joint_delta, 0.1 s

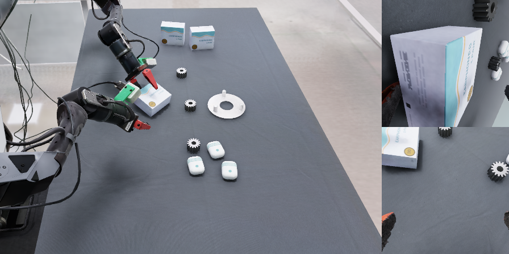R joints 10 108 -30 -66 -50 52, 327 -210 144, 51 49 -71, 69 -73 0, 99. L joints -1 146 -53 80 61 -146, 375 23 61, 51 -54 -67, 46 -49 74, 99. Camera 369 -921 820, 12 70 -71, 99 -14 4

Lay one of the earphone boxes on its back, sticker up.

L511477522509499502501
